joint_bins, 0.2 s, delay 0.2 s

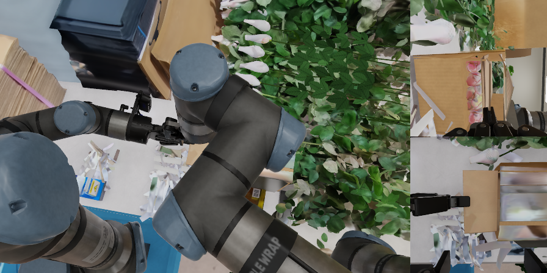R joints -27 -84 -105 -81 90 62, 322 27 267, 0 0 -100, 1 -100 0, 82. L joints -65 -101 -134 -103 27 70, 369 66 135, 0 -99 -17, 0 -17 99, 2. Camera 127 -17 899, 32 6 -95, 17 -98 0

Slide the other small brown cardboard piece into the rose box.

128 128 128 128 128 128 240 120 129 126 137 121 120 0
